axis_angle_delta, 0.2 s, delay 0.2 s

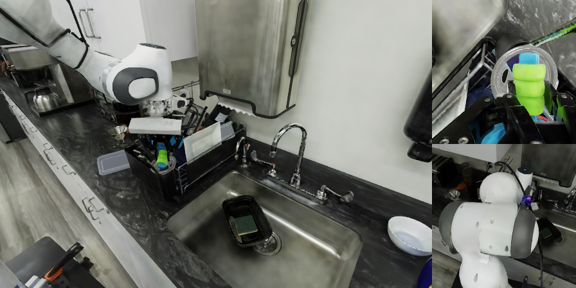R 481 13 197, -1 9 -100, -54 84 8, 35. Camera 71 -457 597, 73 46 -51, 52 -85 -2

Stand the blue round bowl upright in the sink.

position: -0.8 -1.1 8.2; rotation: -0.78 -0.12 0.61 9.3; gripper: 0.0
